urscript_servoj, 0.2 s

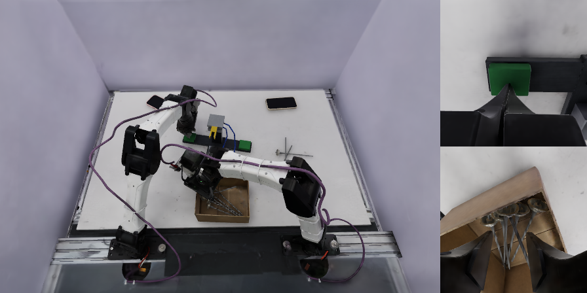R joints 63 113 93 -56 1 3, 183 54 83, 13 22 -97, 86 -50 1, 45. L joints -20 133 114 -54 -2 -9, 467 145 42, 30 -6 -95, -18 -98 0, 0. Camera -158 15 926, 53 -1 -85, -2 -100 0
servoj([1.0998, 1.9806, 1.6279, -0.9705, 0.0243, 0.0585]) # right
rq_move(135) # right
servoj([-0.3430, 2.3258, 1.9953, -0.9360, -0.0360, -0.1520]) # left
rq_move(255) # left

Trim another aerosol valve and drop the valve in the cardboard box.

servoj([1.1009, 1.9690, 1.6260, -0.9687, 0.0247, 0.0570]) # right
rq_move(134) # right
servoj([-0.3441, 2.3806, 1.9745, -0.8749, -0.0409, -0.1546]) # left
